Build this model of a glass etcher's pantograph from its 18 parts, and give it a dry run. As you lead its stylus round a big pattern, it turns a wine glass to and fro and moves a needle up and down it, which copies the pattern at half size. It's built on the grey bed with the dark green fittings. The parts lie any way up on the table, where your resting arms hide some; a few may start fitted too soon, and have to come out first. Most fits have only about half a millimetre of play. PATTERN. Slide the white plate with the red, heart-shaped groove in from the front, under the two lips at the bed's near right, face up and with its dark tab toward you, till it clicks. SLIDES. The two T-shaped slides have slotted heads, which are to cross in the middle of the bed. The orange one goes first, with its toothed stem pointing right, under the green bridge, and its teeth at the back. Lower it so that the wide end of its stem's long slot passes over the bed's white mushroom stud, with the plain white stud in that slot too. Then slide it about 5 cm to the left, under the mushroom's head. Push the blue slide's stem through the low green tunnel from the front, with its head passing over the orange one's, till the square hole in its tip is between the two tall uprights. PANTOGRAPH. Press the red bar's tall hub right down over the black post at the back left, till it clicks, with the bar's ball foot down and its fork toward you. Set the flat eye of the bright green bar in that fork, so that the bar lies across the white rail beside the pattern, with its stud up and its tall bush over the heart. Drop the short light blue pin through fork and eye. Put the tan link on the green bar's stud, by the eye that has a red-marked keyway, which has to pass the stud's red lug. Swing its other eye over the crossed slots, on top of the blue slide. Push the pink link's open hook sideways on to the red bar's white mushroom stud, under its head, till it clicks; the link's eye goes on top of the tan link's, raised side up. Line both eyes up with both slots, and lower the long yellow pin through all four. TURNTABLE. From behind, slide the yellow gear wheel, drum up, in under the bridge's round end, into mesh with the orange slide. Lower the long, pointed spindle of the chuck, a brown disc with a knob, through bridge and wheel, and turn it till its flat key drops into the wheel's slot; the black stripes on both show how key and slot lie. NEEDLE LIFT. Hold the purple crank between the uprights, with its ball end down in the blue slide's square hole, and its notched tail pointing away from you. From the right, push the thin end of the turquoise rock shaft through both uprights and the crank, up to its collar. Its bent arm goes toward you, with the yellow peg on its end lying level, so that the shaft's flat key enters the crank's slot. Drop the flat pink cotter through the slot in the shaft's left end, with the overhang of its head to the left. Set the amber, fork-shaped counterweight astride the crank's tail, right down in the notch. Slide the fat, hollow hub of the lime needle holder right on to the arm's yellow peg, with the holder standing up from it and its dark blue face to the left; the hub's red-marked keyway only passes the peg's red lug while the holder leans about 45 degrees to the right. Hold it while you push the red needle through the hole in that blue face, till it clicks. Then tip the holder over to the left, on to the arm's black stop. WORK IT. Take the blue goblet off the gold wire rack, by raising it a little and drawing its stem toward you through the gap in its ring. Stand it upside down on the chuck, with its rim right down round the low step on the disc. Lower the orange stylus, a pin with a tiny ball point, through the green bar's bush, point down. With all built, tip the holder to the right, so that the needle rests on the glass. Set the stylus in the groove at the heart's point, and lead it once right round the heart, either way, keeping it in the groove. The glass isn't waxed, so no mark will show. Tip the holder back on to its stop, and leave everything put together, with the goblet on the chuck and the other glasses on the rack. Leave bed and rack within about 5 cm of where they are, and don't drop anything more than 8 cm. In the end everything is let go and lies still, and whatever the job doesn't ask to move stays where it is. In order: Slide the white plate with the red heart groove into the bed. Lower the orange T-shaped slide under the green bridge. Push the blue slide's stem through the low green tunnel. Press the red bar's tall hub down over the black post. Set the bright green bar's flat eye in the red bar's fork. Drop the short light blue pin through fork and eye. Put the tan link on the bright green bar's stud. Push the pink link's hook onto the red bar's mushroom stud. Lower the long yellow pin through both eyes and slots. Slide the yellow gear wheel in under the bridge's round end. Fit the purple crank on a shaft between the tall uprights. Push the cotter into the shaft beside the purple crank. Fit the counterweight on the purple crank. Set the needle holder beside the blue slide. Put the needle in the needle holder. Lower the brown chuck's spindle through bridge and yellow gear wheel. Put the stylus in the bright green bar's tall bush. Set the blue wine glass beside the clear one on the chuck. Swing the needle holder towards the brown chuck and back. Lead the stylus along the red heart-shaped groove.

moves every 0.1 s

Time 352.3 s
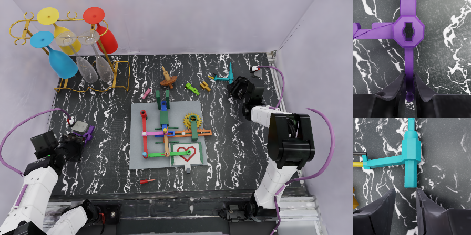C568 R569704375488546588592537493029 L402701294509583554593511466010

R502501498 L516507472499525497491
L516506477499521496491
L517506481499518496491
R500497501 L516509486497514494491
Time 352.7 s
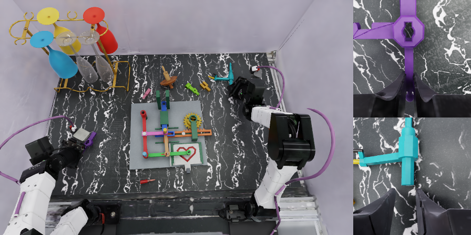C568 R569704375488548587593536493029 L402701289515584552588513454010

R500497501 L516513490495511492491
R500497501 L515515491493508491491
R500497501 L515516493492506490491
R500497501 L513512495494505490491
